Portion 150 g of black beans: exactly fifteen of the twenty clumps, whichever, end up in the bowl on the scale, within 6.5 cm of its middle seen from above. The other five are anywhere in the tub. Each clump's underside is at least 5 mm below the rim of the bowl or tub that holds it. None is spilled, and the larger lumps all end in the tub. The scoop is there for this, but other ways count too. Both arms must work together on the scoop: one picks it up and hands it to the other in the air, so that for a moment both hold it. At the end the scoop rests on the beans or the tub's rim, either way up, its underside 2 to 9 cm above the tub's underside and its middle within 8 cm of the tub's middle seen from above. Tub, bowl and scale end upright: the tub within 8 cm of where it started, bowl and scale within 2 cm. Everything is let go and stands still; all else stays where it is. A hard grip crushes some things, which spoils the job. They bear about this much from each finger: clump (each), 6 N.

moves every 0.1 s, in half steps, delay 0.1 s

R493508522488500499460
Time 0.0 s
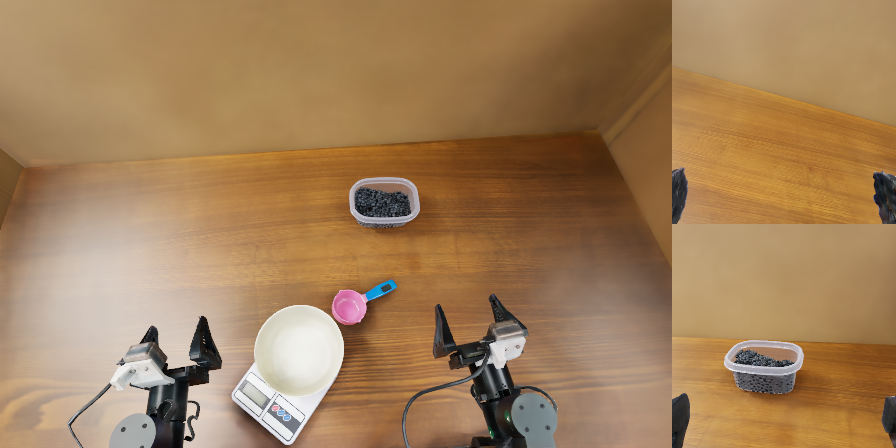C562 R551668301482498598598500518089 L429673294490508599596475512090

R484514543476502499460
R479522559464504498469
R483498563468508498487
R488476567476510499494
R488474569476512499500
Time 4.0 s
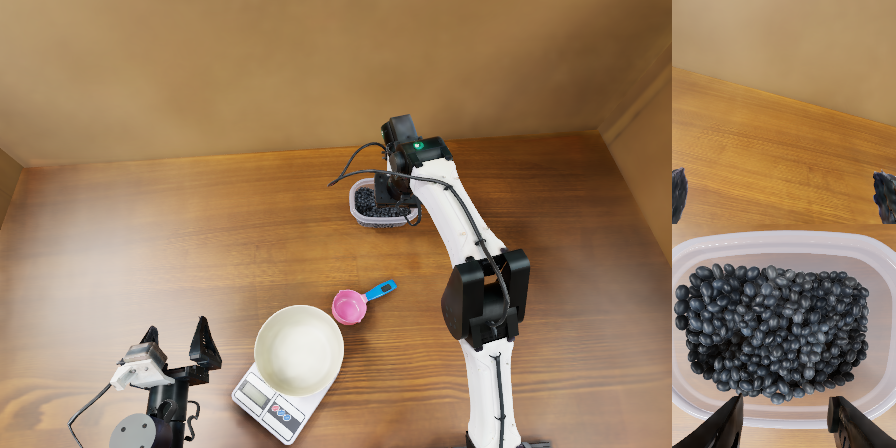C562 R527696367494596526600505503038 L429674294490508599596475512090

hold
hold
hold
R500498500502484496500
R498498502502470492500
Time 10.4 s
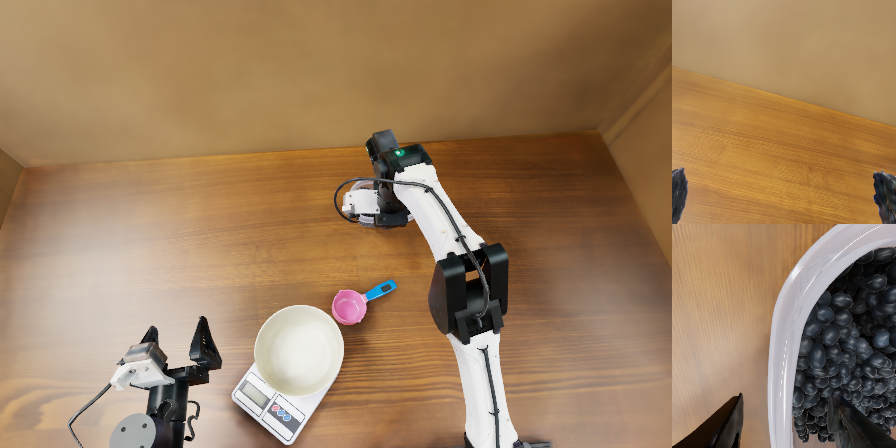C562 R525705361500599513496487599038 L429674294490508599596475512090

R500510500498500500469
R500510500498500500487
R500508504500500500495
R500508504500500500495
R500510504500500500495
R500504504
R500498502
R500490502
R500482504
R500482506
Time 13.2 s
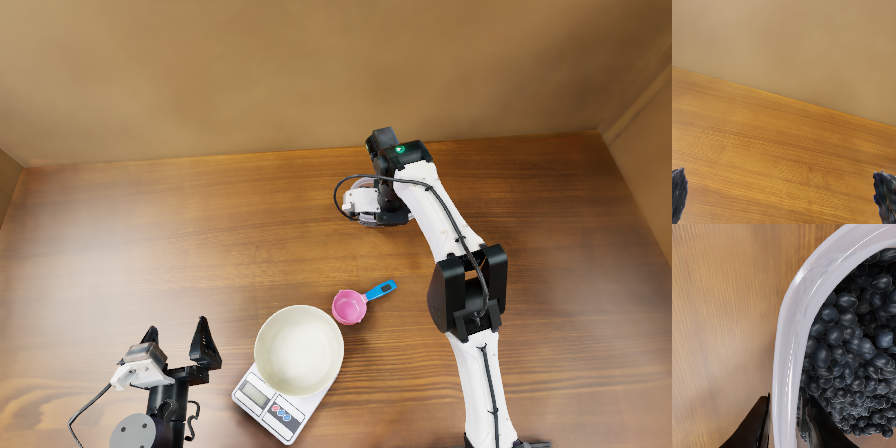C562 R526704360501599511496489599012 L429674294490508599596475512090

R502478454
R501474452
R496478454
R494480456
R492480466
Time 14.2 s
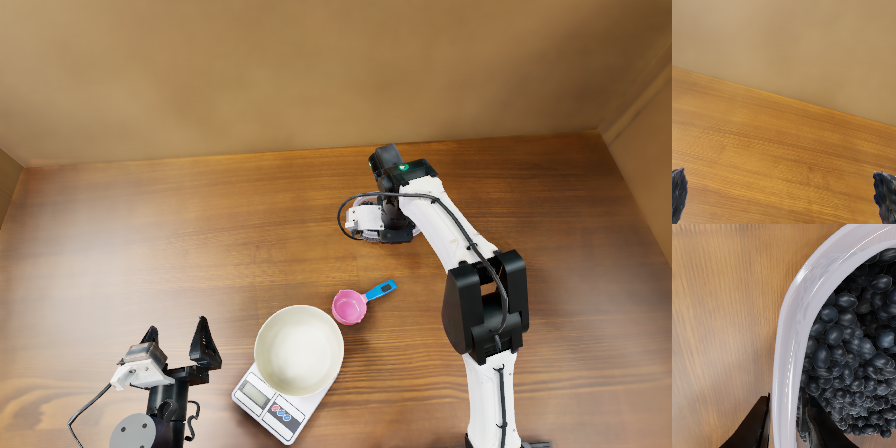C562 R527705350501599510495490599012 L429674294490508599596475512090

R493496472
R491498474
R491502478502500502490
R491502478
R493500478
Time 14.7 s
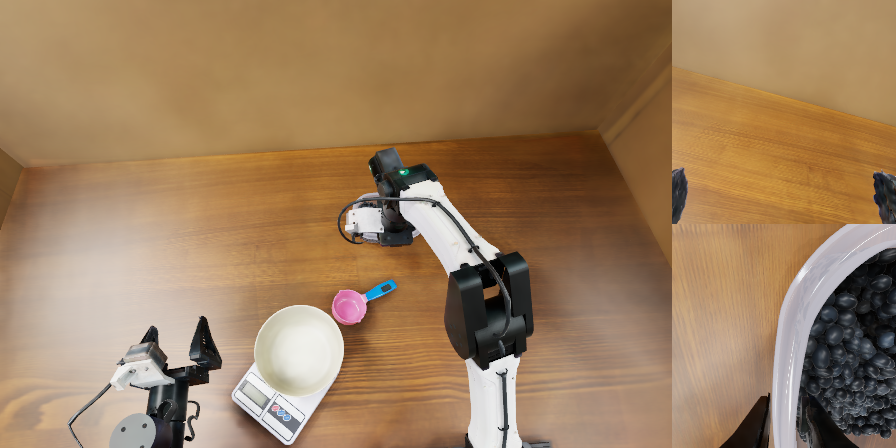C562 R527705349501599513496487599012 L429674294490508599596475512090

R493500480
R493498480
R493498482
R495498484
R497498490
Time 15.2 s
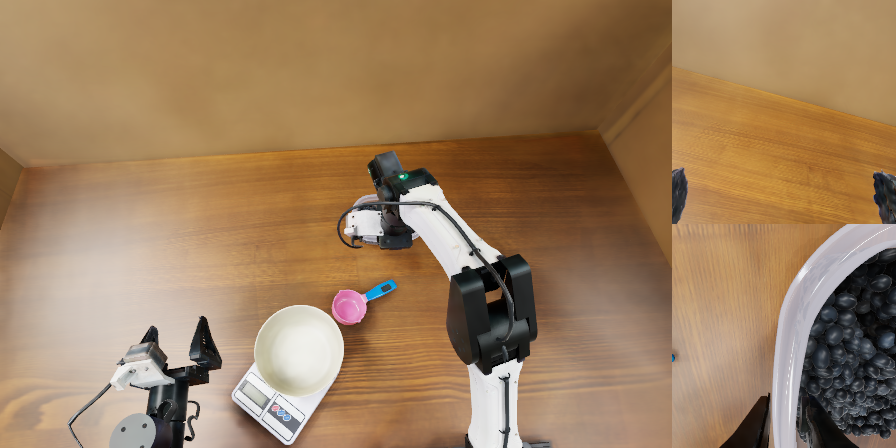C562 R527705348501599514496486599012 L429674294490508599596475512090

R496498494
R498498498
hold
R498498500500500500525
R498498500500500500525
R498500500500500500518
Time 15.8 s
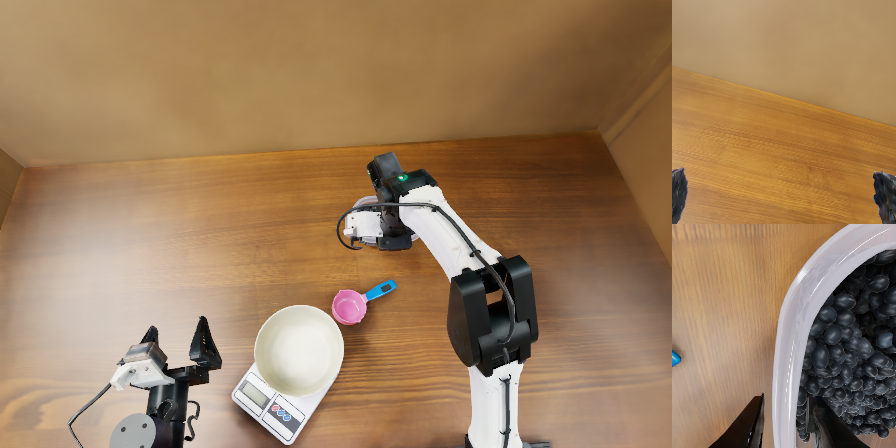C562 R526704347500599514496486599027 L429674294490508599596475512090

R504510500
R506514500
R506514500
R504504506500502500500
R501492510502502500500
R501476510
R499462510
R499452510
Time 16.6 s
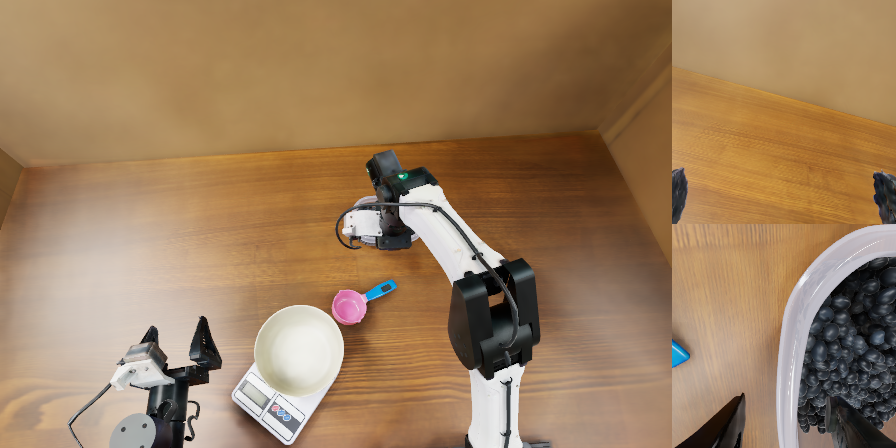C562 R525702347500599514496486599036 L429674294490508599596475512090

R500450506
R502460506502516502500
R501468512504530504500
R499476518506542508500
R501488518504548508500
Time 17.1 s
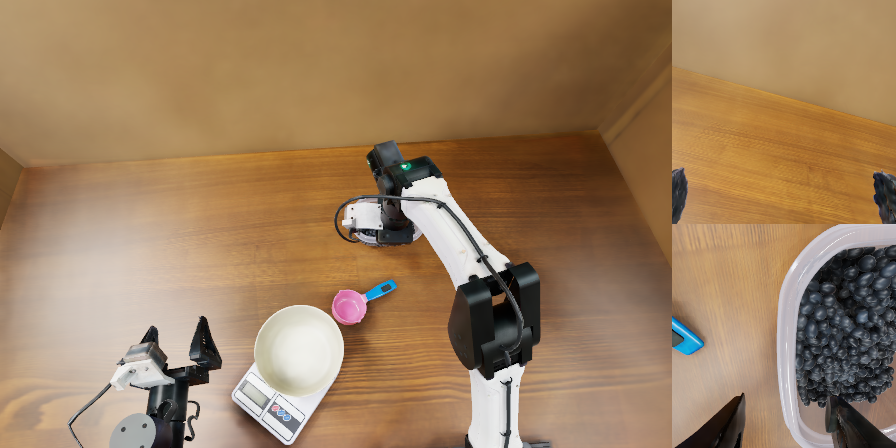C562 R526696346500599512503488599036 L429674294490508599596475512090

R501492520502552508500
R501494522502554508500
R501502522500554508500
R503514520496554508500
R503520518496554508500
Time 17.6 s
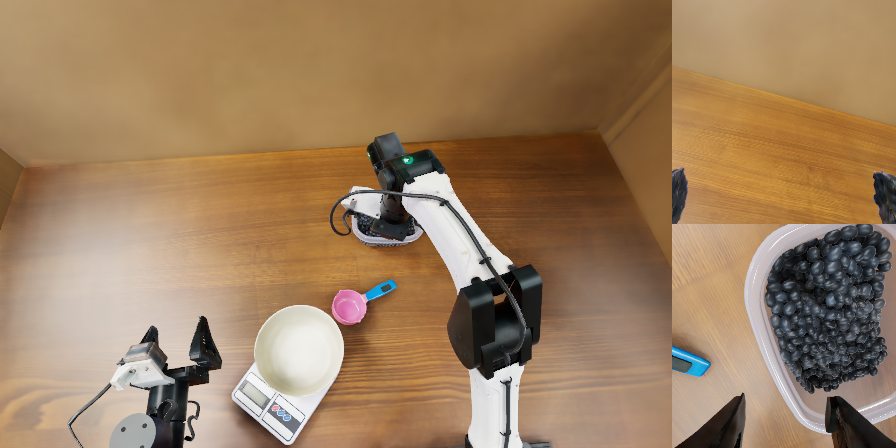C562 R525692348500599515533486593036 L429674294490508599596475512090

R503518520496554508500
R503514520496556508500
R503514522498556508500
R505516522498556508500
R507516520496556508500
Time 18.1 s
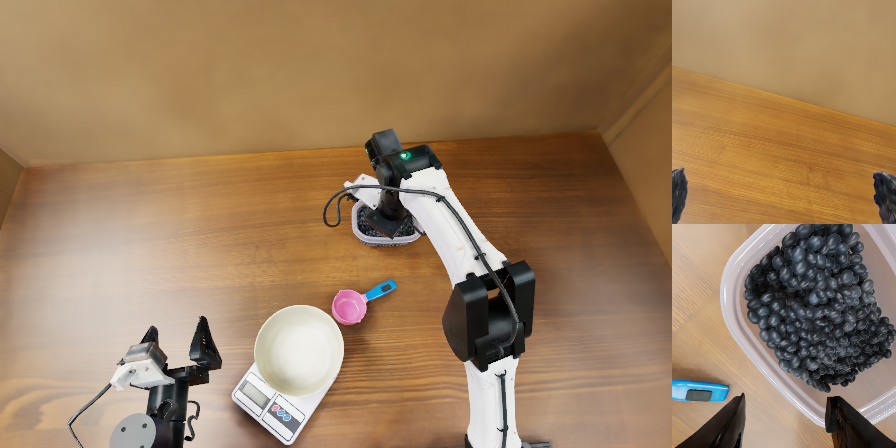C562 R524692350499599514561490578036 L429674294490508599596475512090

R509516522496556508500
R511516523496556508500
R509516522496556508500
R509516522496556508500
R509518522498556508500
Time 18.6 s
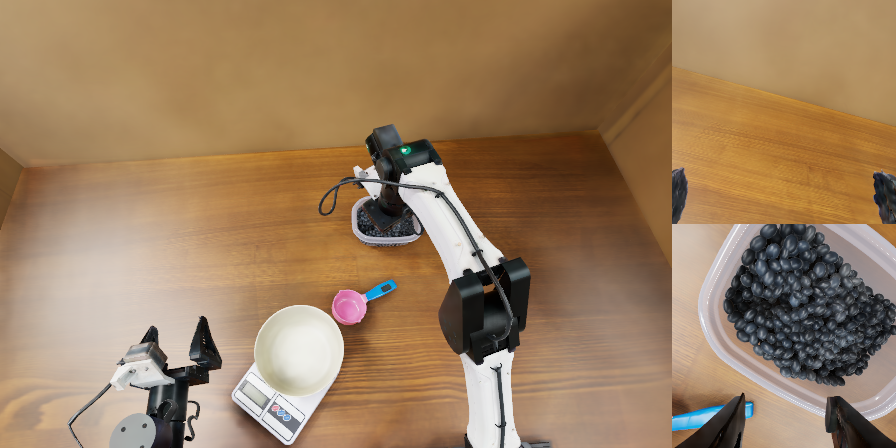C562 R524692352499599513583494555036 L429674294490508599596475512090

R509518522498556508500
R511518523496556508500
R509516522496558508500
R511518521496558508500
R511518517496556506500
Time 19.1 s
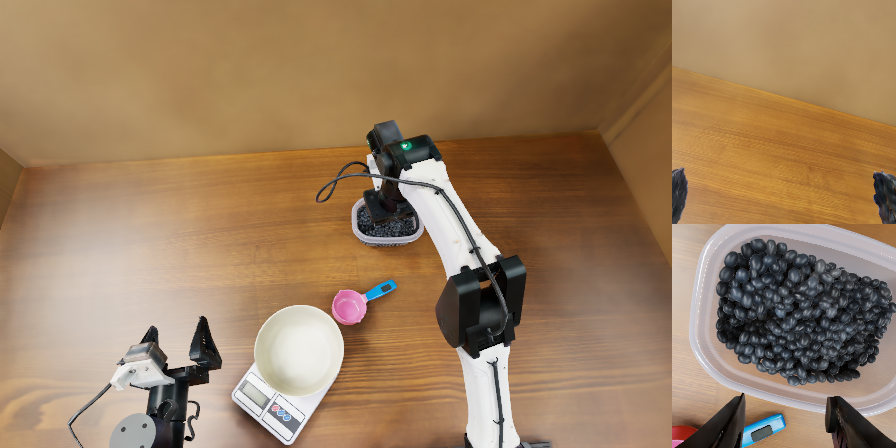C562 R524692354497599512597499525036 L429674294490508599596475512090

R511518515496542504500
R511518513496526502500
R511518513498514500500
R511518513498508500500
R511518513498506500500
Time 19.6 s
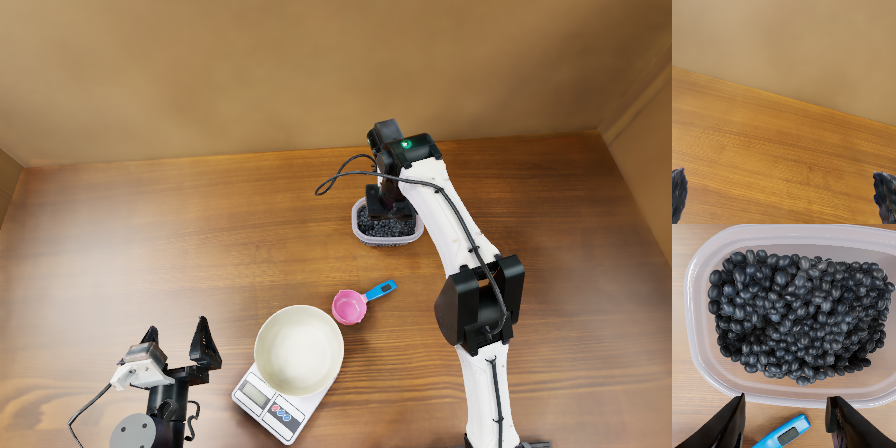C562 R524692354497599512600502507036 L429674294490508599596475512090

R513518511
R512516509
R506510504
R500504502
hold
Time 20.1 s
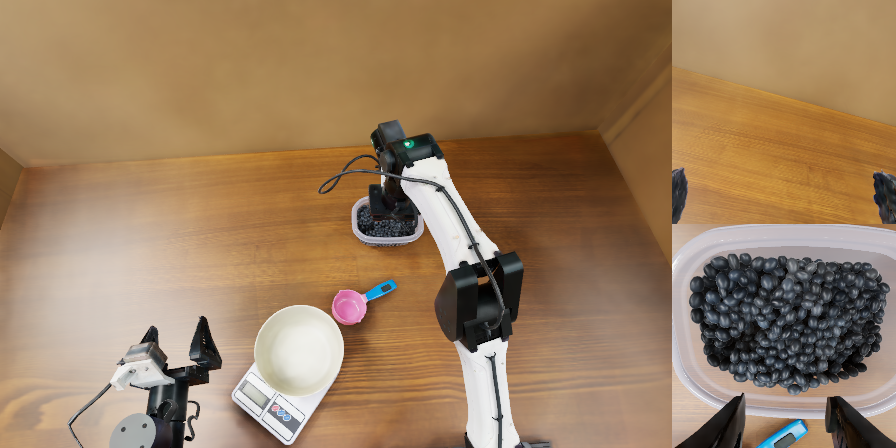C562 R525694355497599510600502504036 L429674294490508599596475512090

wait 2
R496500508500514506500
R491500516497528514500
R489502511493540518500
R492506506487548519500
R492506500485550521500
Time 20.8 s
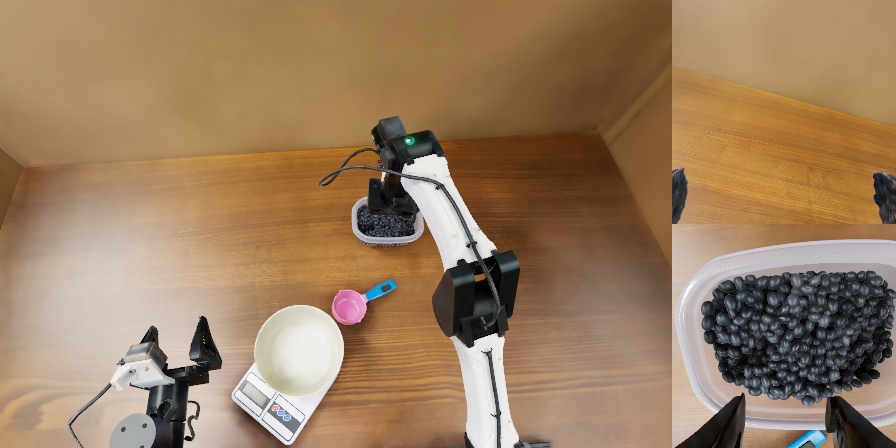C562 R524694358493599510599508491036 L429674294490508599596475512090

R492504500487552521500
R492504498485552521500
R492502496485552521500
R490504497485552521500
R492506496483552521500
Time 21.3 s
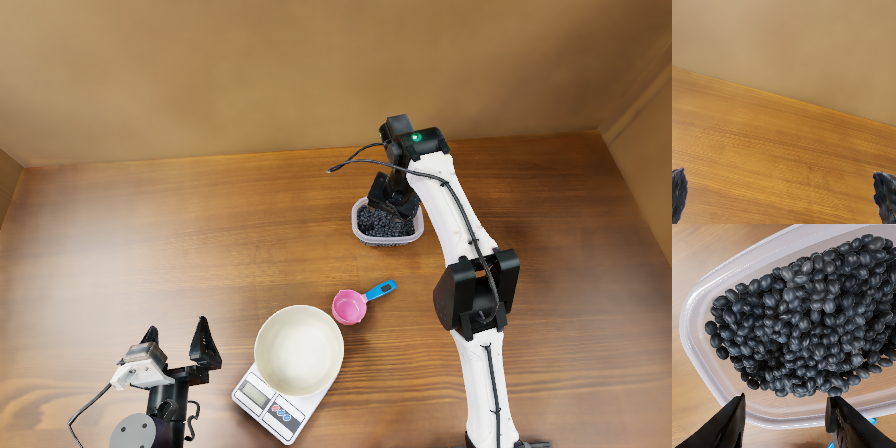C562 R523695358484598506590517460036 L429674294490508599596475512090

R492510494483552521500
R490514495483552521500
R490516495485540517500
R490506497491528514500
R490506501495518510500
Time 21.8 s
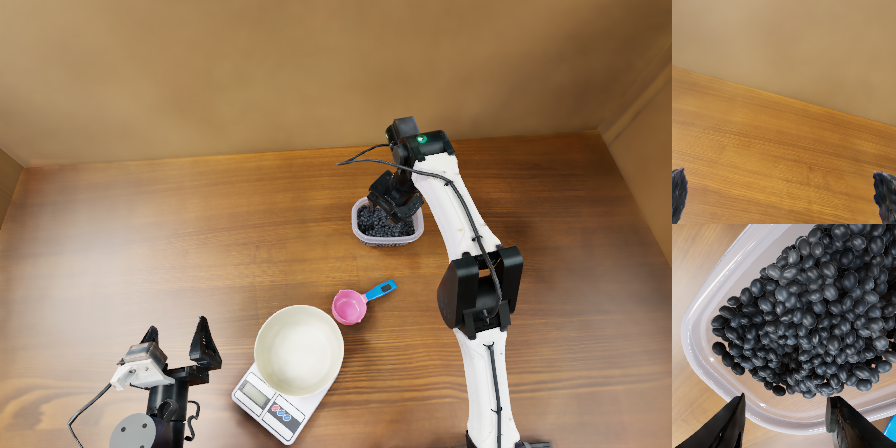C562 R521697359474596505572523435036 L429674294490508599596475512090

R492508500496514508500
R492508502498512506500
R492512500498508504500
R496512494496506504500
R499510490
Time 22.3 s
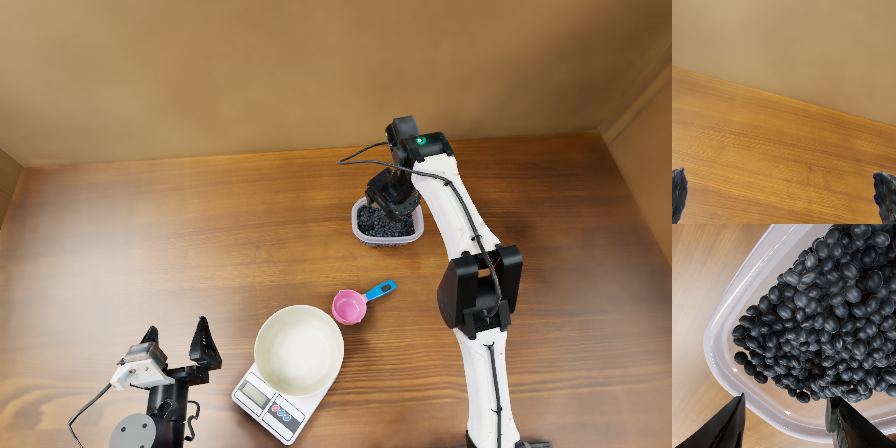C562 R519698361471595508565526429036 L429674294490508599596475512090

R499508490
R501506490
R500504492
R500504492
R500502492
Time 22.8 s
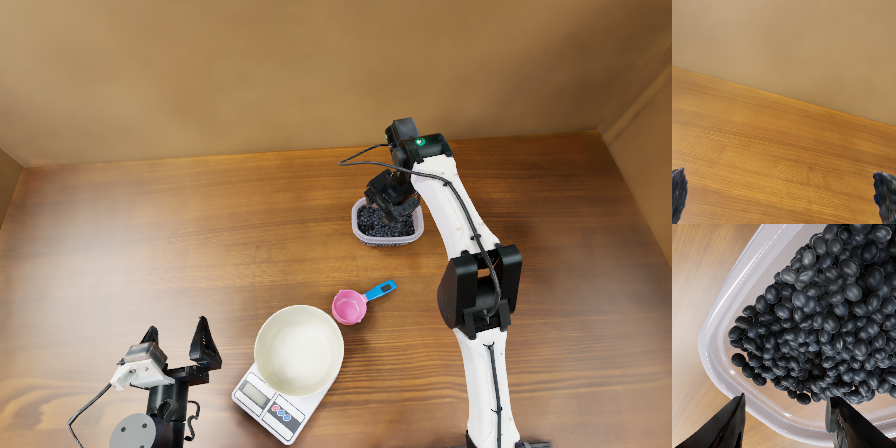C562 R519699361470595507564526428036 L429674294490508599596475512090

R500500494
R500494498
R500486502
R500486502
R500486502
R500486502
R500486502
R500488502
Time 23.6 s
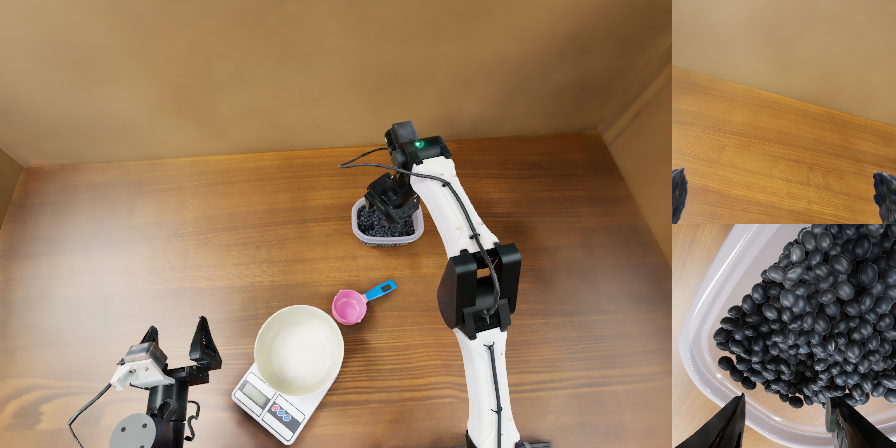C562 R519701360470595505564524428036 L429674294490508599596475512090

R500492502
R500496502
hold
hold
R500510496498500498492
R498524492494500498492
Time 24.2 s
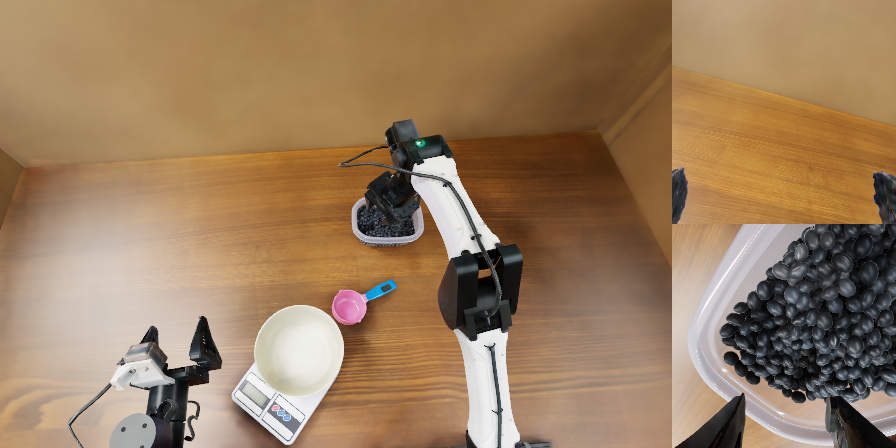C562 R519700360470595506564525428034 L429674294490508599596475512090

R496534492494500498500
R492544494
R490548495
R488546497
R490550497496500498500
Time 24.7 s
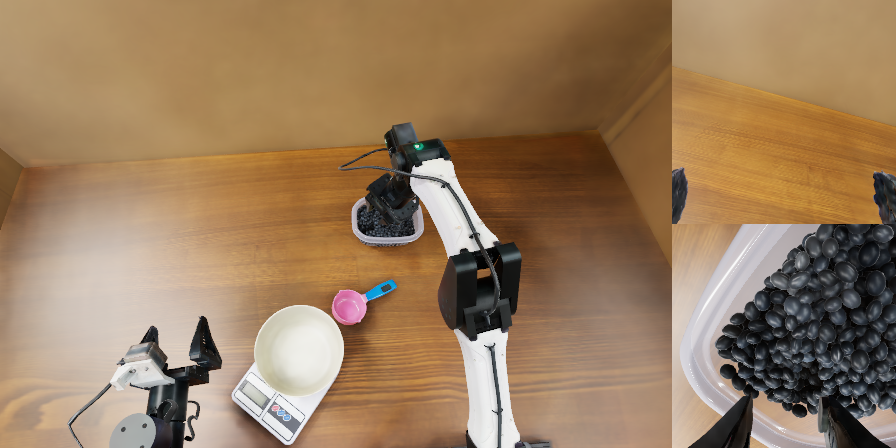C562 R519702361469595507564526427029 L429674294490508599596475512090

R488556493494498498500
R491554485490498495500
R489546489492498496500
R486548491492498496500
R487550489492498496500
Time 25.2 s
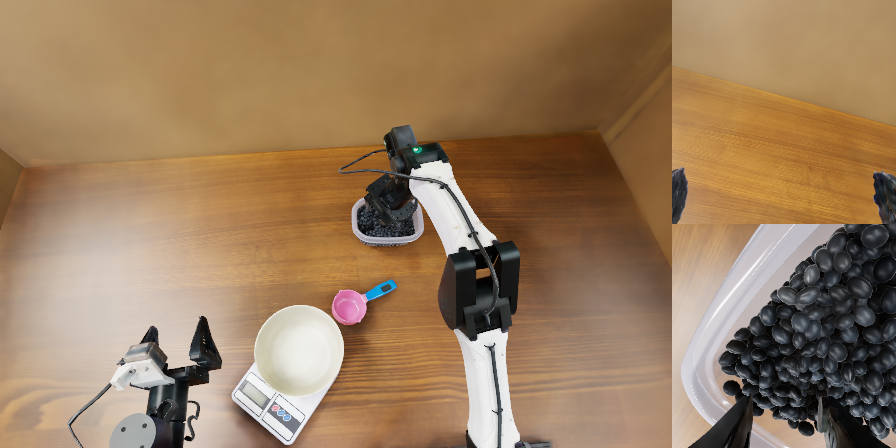C562 R518704362469595510563528428029 L429674294490508599596475512090

R485554487492498496500
R487558487490498495500
R487554487490496495500
R487552489492496498500
R487552489492496498500
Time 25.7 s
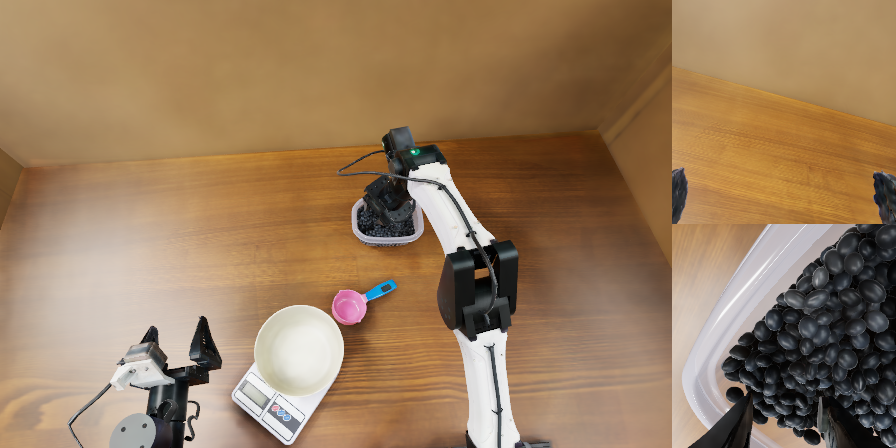C562 R517705363469594511563529428029 L429674294490508599596475512090

R489552485490496495500
R489550481488496495500
R489550483488496495500
R491548483490498495500
R497538488492498496500
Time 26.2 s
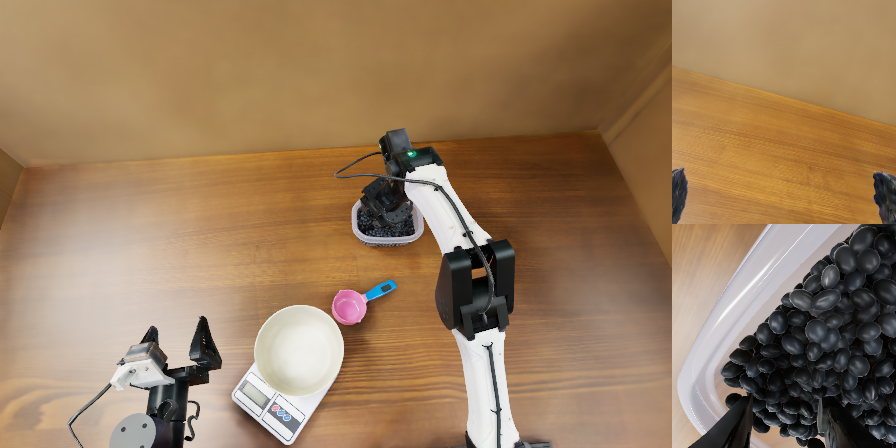C562 R516708363469594509564528428029 L429674294490508599596475512090

R502518496
R504504502
R504498504
R504498504
R502498504
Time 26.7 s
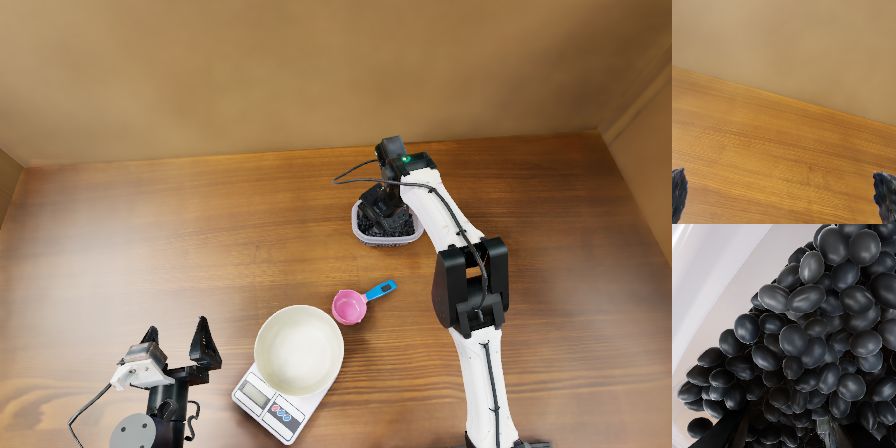C562 R515712361470595506564525428029 L429674294490508599596475512090

R504498504
R502498504
R502498504
R502498504
R502498504
R502498502
R500496502
R500498502
hold
hold
R500496502
hold
hold
hold
R500498502500500500491
R500498502500500500491
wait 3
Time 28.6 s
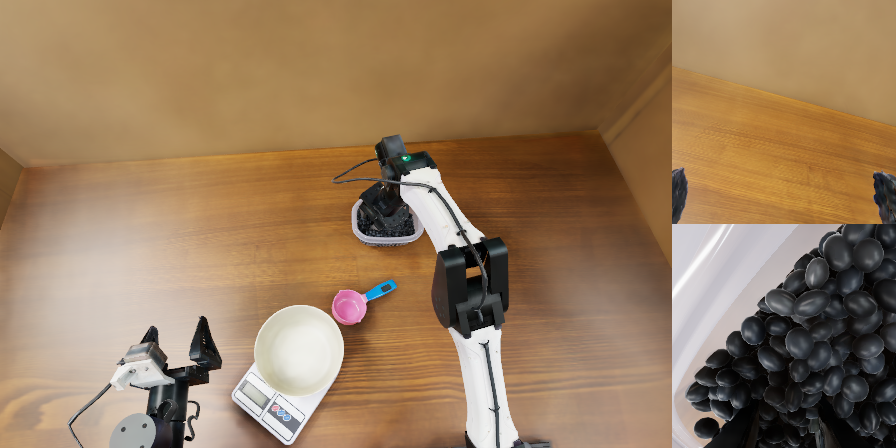C562 R516712362470595507564526428021 L429674294490508599596475512090

hold
R500492500502500502500
R500484504
R500472504506500502500
R500460506508500502500
R497450510512500505500
R497434516518500507500
R495416516518500507500
R493398514520500507500
R496400508520486499500
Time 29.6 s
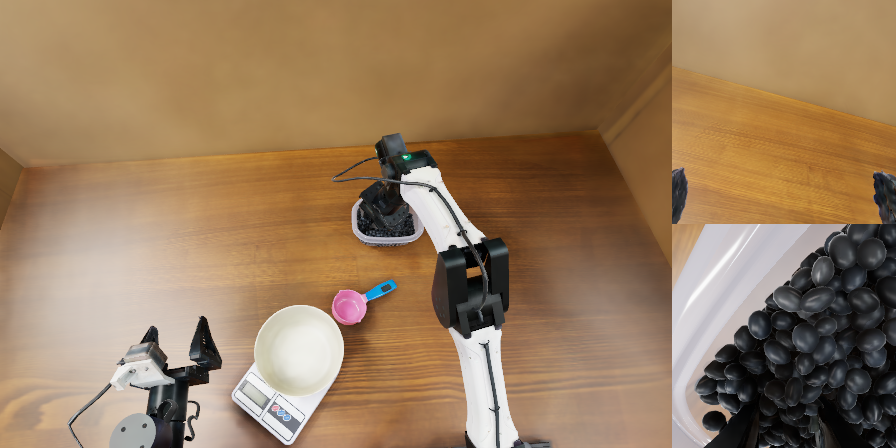C562 R515710362470595508564527428021 L429674294490508599596475512090

R498408502522474493500
R504424494523464485500
R503438486521456481500
R499440482521452481500
R497438484523450481500
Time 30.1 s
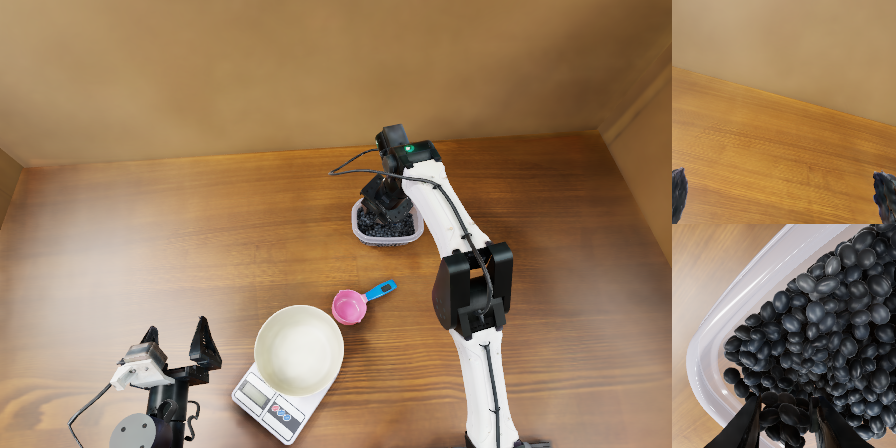C562 R517704361475596508576525440021 L429674294490508599596475512090

R499438484523450481500
R501440482521450479500
R503444478519450479500
R503448478519452479500
R501454480515462485500
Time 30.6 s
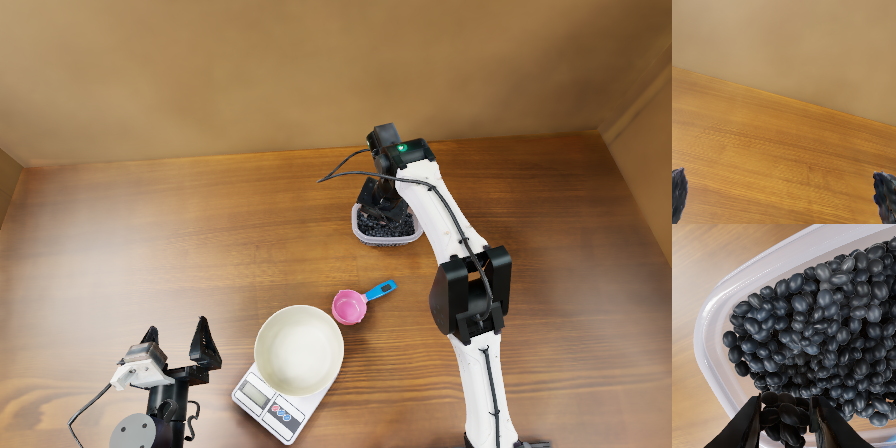C562 R517700359484598510592519465021 L429674294490508599596475512090

R503458476513464485500
R503464474511462485500
R503468474509468486500
R501462480513464485500
R499460482517460485500
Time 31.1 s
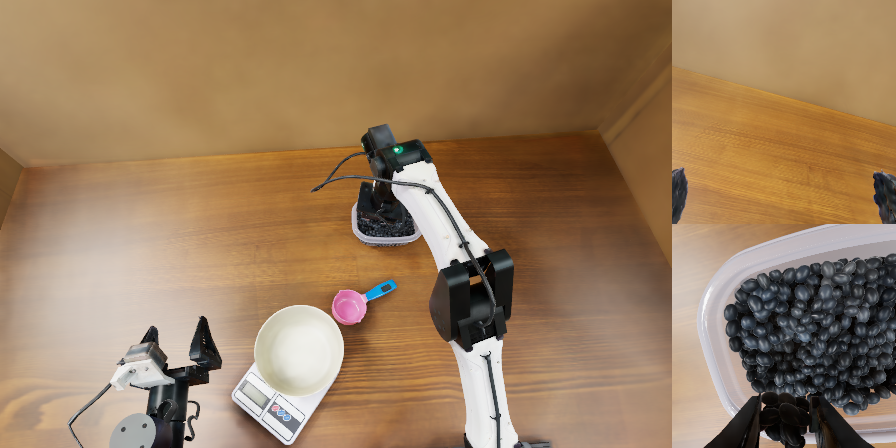C562 R518698357491599512598511485021 L429674294490508599596475512090

R499460486515466489500
R497462488512478493500
R499468490508486496500
R499472490506492498500
R497472490506494500500
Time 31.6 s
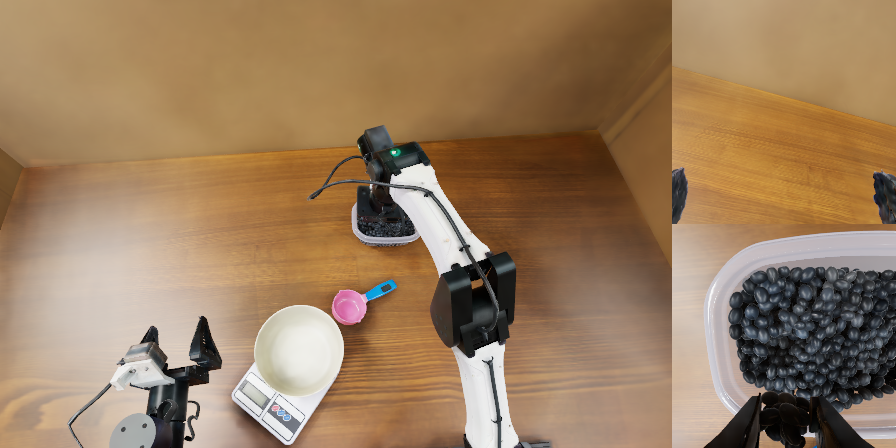C562 R519697356495599515600506499021 L429674294490508599596475512090

R497472490506494500500
R494474492506496500500
R496480496
R498492498
R500504498
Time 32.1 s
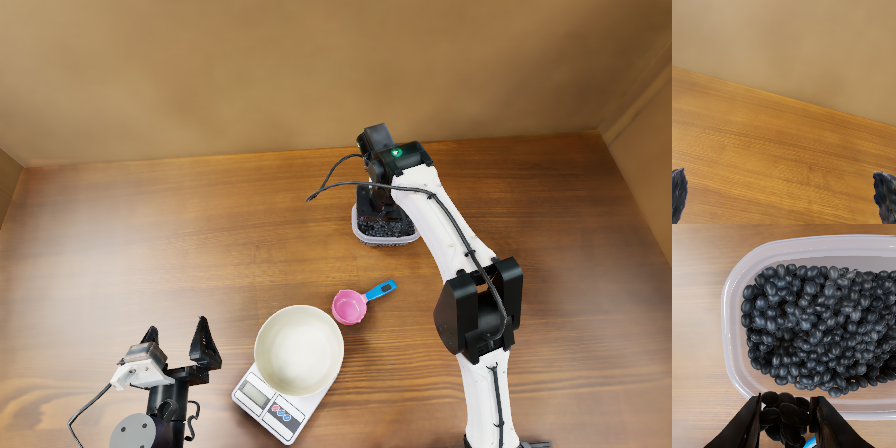C562 R518692355494598518600506502021 L429674294490508599596475512090

R502506498
R500504500
hold
hold
R489498481498500500500
R478494461496500500500
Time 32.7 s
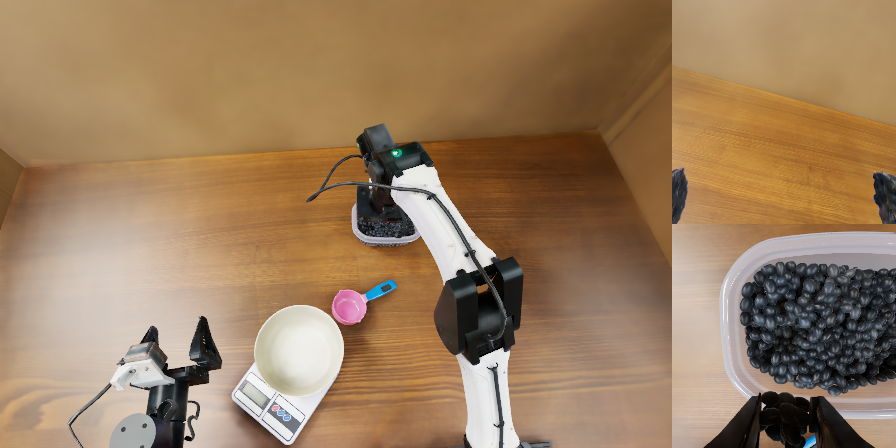C562 R518693354494598518600505502021 L429674294490508599596475512090

R469488444
R463478442498502500500
R467476444
R471480444496506500500
R473486442494506500500
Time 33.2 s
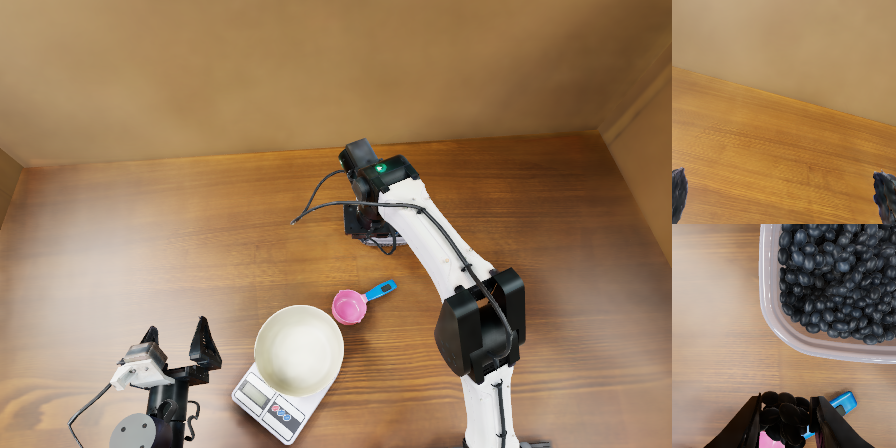C562 R511691344495599515600504506021 L429674294490508599596475512090

R473486440494508498500
R473486436494508498500
R471486436494508498500
R473486436494508498500
R475490437494508498500
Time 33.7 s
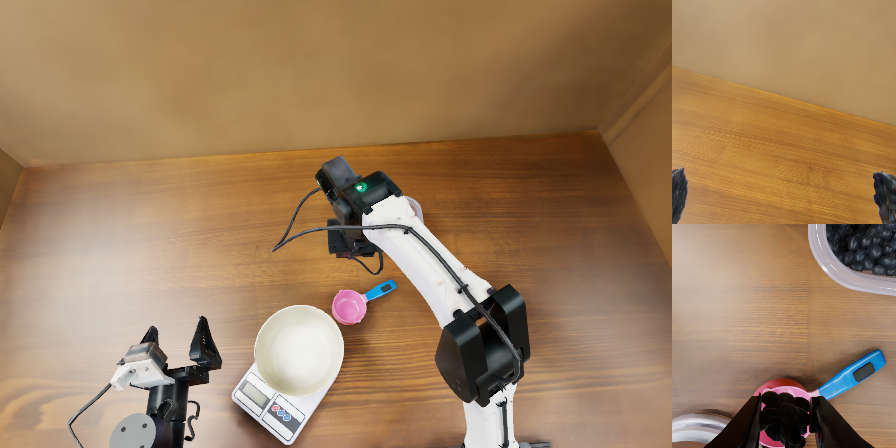C562 R504688332496599513600504507021 L429674294490508599596475512090

R475492437492508498500
R475492435492508498500
R475494437492508498500
R475494435492508498500
R475496435492508498500
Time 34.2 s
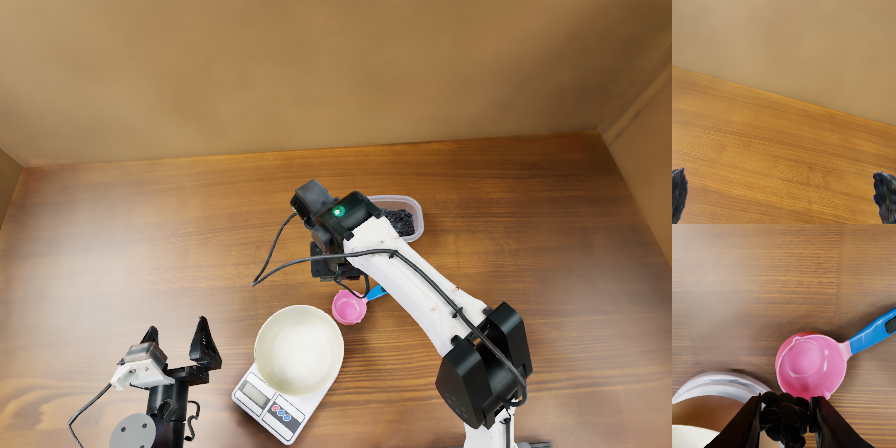C562 R497686319497600509600503508021 L429674294490508599596475512090

R475496435492508498500
R475498435492510498500
R475500435492510498500
R475500435492510498500
R475500435492508498500
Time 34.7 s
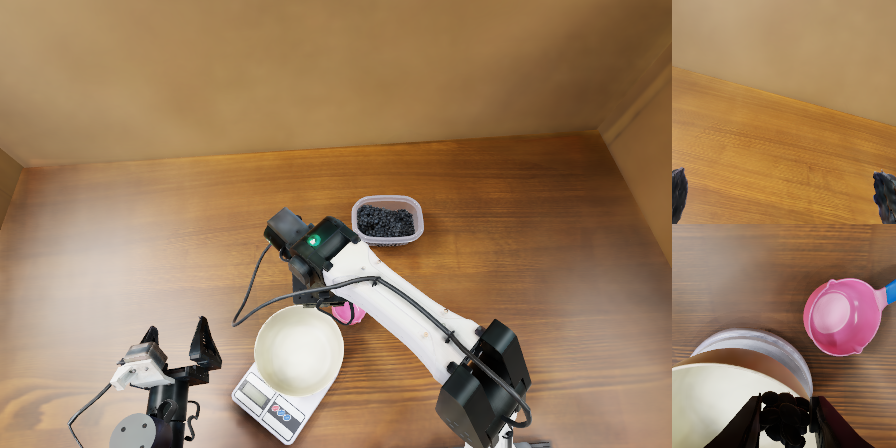C562 R490686307498600506600501508021 L429674294490508599596475512090

R476500433490508495500
R476500431490508495500
R480506431490510495500
R482512431488510493500
R490528433488510493500
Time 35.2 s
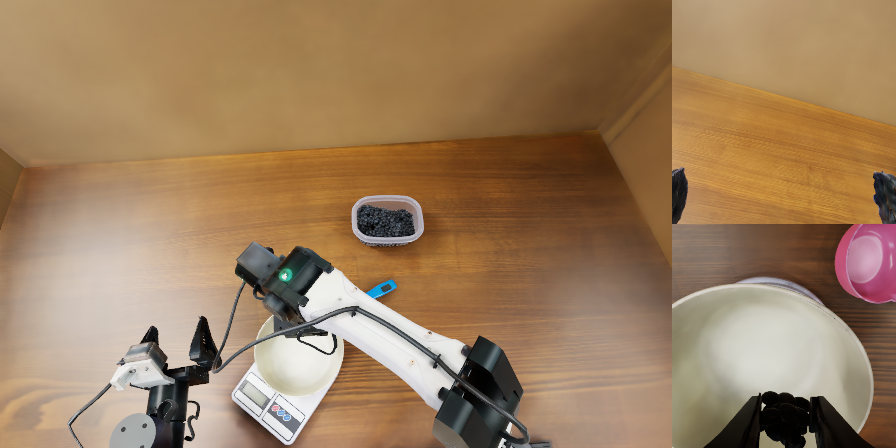C562 R484686293502600503600498509021 L429674294490508599596475512090

R493540440488510493500
R497552452490510493500
R494548468494510498500
R495542476494508500500
R493536482494508500500
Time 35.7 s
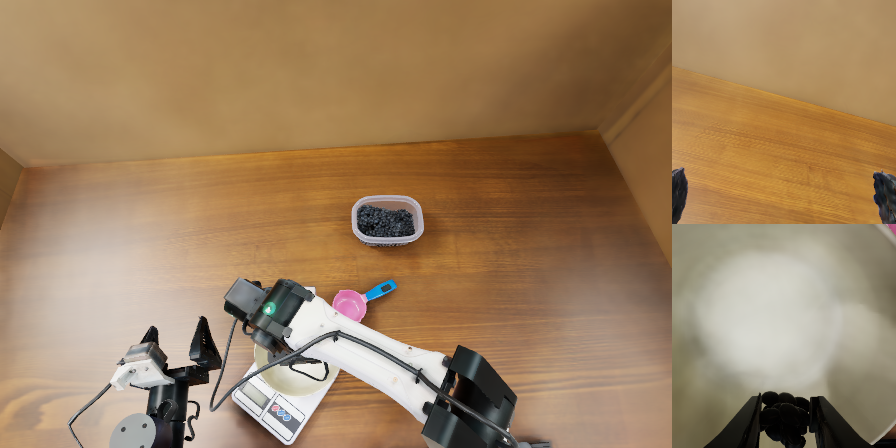C562 R483695284505600500600495508021 L429674294490508599596475512090

R491530485496506502500
R489528487496506502500
R493528488496506502500
R493526490496506502500
R495526488494506500500
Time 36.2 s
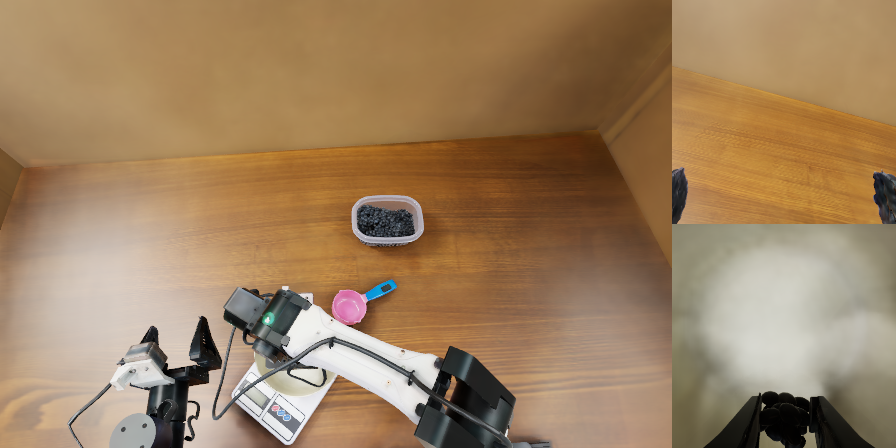C562 R481698284503600501600497507021 L429674294490508599596475512090

R493526488494506500500
R493524488494504500500
R497522488494504498500
R501520490494504498500
R501520490492506498500
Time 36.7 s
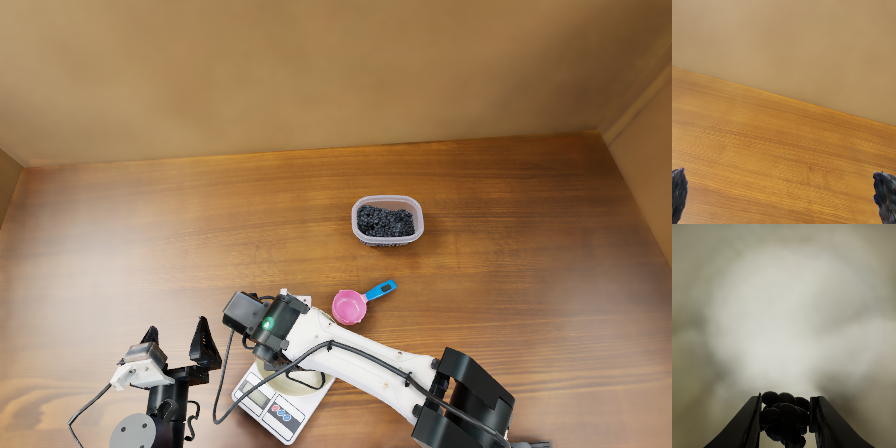C562 R480700283501600502600499507021 L429674294490508599596475512090

R503518490492506498500
R503516490492506498500
R502516492494504496500
R502514496496502496500
R502512496
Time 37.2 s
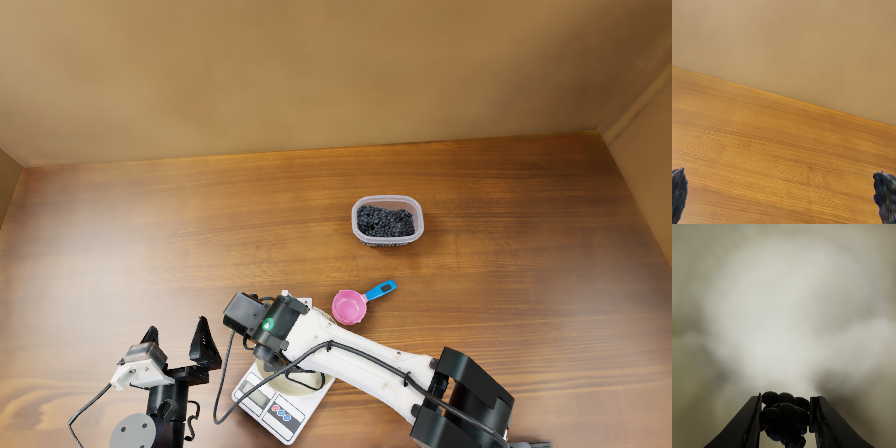C562 R480701282501600501600499505021 L429674294490508599596475512090

R500506498
hold
hold
hold
hold
